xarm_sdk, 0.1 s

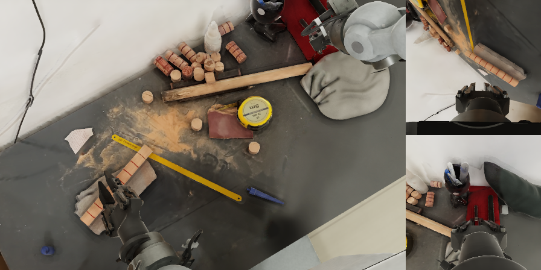R 503 -381 33, 42 -3 -91, 19 -97 12, 12. L 369 155 99, 88 15 -46, -42 69 -59, 29. Camera 148 42 1098, 22 -10 -97, -40 -92 0
right.set_servo_cartesian([503.3, -381.2, 33.0, 172.2, -23.5, 14.3])
right.set_gripper_position(116)
left.set_servo_cartesian([369.5, 155.0, 99.5, -127.8, 42.0, -108.1])
left.set_gripper_position(273)

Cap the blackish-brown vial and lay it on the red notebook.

right.set_servo_cartesian([506.0, -377.2, 25.3, 172.5, -23.7, 14.6])
right.set_gripper_position(0)
left.set_servo_cartesian([362.5, 170.5, 95.6, -132.2, 44.7, -109.1])
left.set_gripper_position(283)
